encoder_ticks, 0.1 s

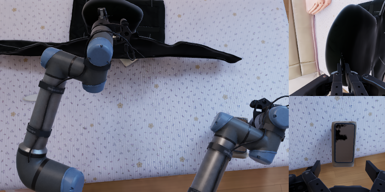R joints -123 -91 -91 -88 90 -21, 347 -685 313, 0 0 -100, -21 -98 0, 87. L joints -115 -133 -26 -63 109 73, 803 -126 520, 76 -1 -64, -64 1 -77, 9. Camera 221 -215 1497, 25 -4 -97, -8 -100 2
652,1011,1010,1048,3075,1805,87,735,532,1756,1326,3283,2876,9

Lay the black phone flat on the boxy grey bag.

654,1015,1031,1025,3076,1807,88,735,532,1756,1326,3283,2876,0
